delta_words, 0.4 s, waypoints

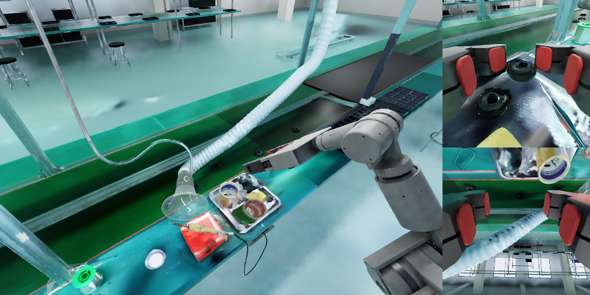R 145 563 598, -39 74 55, -81 1 -58, 106. L -702 730 84, 11 30 95, 99 6 -13, 23. Base. Camera 789, 0 63 77, 100 1 0

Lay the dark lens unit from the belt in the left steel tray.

R right 0 tipaway 0 close 1 L right 1 down 3 near 1 tipaway 0 close 9 B500500500
